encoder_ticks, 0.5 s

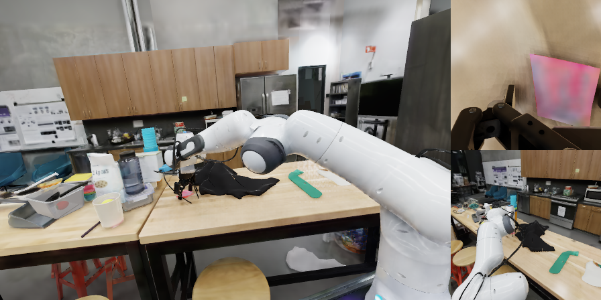R joints 46 60 -23 -55 24 122 154, 684 467 3, 12 14 -98, 76 -65 1, 88. Camera -216 455 451, 94 -24 -25, -27 -96 -9
2572,2733,1788,1417,2325,3441,3804,88

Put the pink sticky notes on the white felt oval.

2575,2729,1786,1408,2327,3448,3807,44
